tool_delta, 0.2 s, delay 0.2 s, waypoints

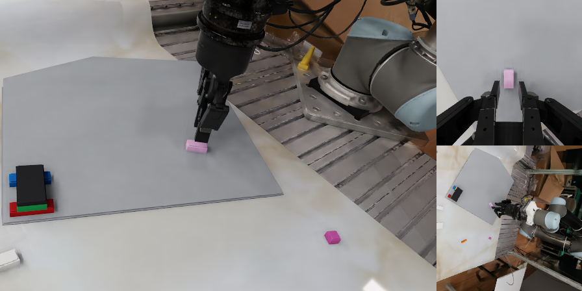R 73 380 517, 0 100 0, -9 0 100, 30. Camera 427, 16 61 78, 97 -25 0

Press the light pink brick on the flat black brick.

R499500514500500500499
